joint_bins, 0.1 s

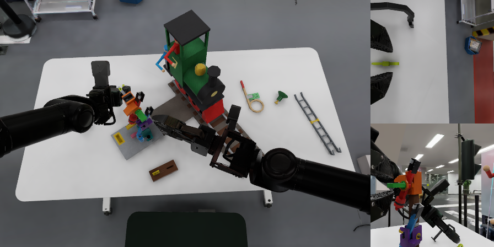R joints -55 -52 89 -114 -144 -3 18, 423 76 250, 41 91 0, 0 1 -100, 21. L joints -88 37 -129 -75 121 -3 27, 656 254 44, 70 0 -72, -1 -100 -1, 35. Camera 161 -12 856, 39 1 -92, 0 -100 -1

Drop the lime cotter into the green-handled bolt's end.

128 128 128 128 128 128 128 61 128 128 128 128 128 128 128 96
